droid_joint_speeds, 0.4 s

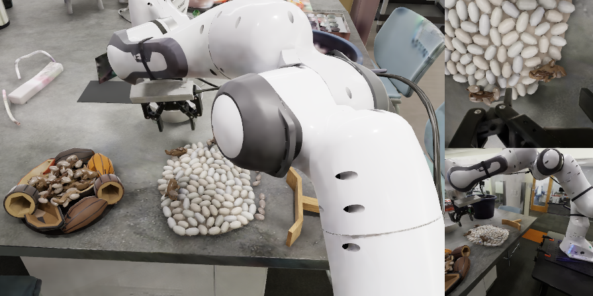R joints 19 43 12 -71 -15 109 35, 668 304 104, 0 -12 -99, 6 99 -12, 78. Camera -124 199 717, 76 -1 -65, 0 -100 1

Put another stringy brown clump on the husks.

[0.01, 0.01, -0.01, -0.02, -0.01, 0.03, 0.01, 0.11]
